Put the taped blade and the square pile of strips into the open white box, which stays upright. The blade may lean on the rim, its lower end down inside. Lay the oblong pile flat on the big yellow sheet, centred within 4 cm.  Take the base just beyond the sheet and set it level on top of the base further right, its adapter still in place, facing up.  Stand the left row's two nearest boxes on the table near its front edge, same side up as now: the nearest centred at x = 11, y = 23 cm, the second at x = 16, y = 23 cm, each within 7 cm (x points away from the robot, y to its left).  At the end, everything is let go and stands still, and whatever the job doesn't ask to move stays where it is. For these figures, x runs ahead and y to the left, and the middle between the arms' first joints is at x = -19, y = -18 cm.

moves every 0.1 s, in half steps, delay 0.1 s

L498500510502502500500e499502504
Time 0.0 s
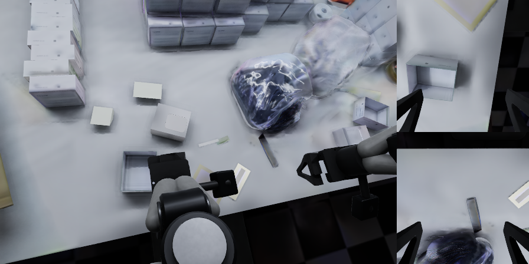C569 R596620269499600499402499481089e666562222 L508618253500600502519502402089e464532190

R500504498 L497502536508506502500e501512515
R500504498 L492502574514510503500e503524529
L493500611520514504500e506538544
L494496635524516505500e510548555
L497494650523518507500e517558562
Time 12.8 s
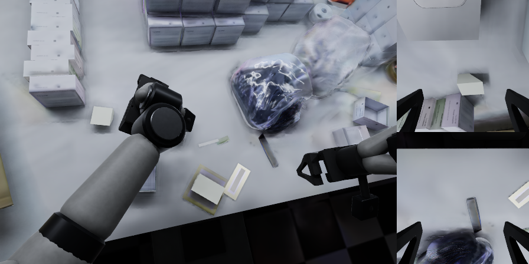C569 R596620269499600499402499481089e666562222 L484631302468594512478505403089e473559212

L401534507492476500500e514532511
L429532497492482498500e512526511
L465524493494488497500e509516506
L491512494496496497500e506508503
L504504501
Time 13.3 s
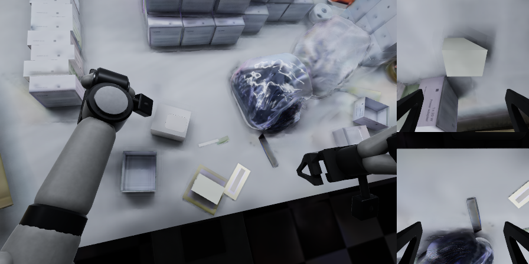C569 R596620269499600499402499481089e666562222 L462637303466594502496501400089e475564214

L506500501
L506500501
L504502501
hold
L504502499
hold
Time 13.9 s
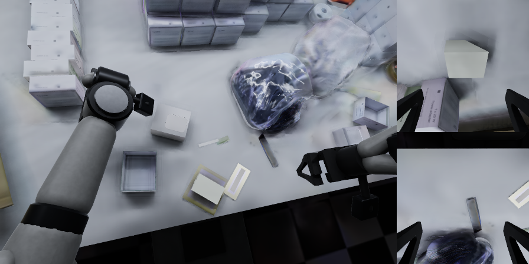C569 R596620269499600499402499481089e666562222 L463637304466594502495501400089e475565214

hold
hold
hold
L500510500500500500488
L500522500500498500488
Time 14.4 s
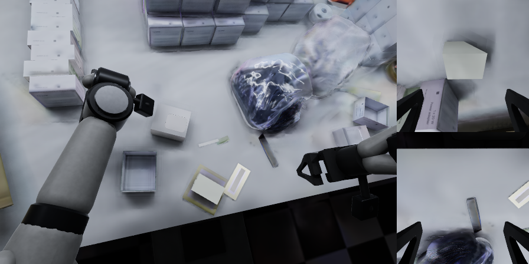C569 R596620269499600499402499481089e666562222 L463637304467594502495500400086e476565214

L502536500500498500486
L504540501500500500494
L504526503
L503518505
L503516507
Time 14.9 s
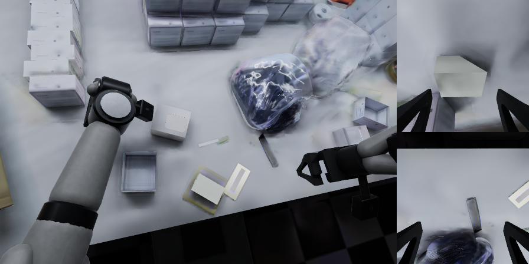C569 R596620269499600499402499481089e666562222 L463645303466594500496498400070e478568216

L503518505
L506518503e505498507
L503510505e503492507
L503506505
L502504509
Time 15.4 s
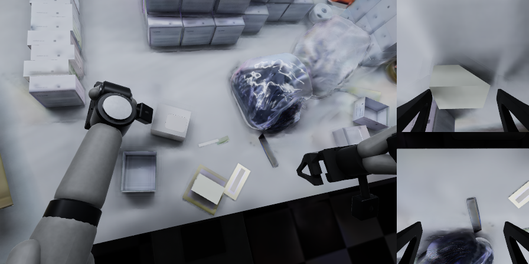C569 R596620269499600499402499481089e666562222 L462648303466594500496498400070e479569217

L503508505
L503510505
L505510505
L504508503502500500460
L502504502502500500460
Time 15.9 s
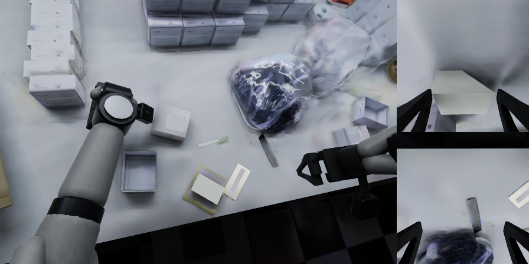C569 R596620269499600499402499481089e666562222 L463650303466594500496499400063e480569217

L501500504502502500460
L501502504502502500460
L501502504502500500460
L502500502502500500460
hold
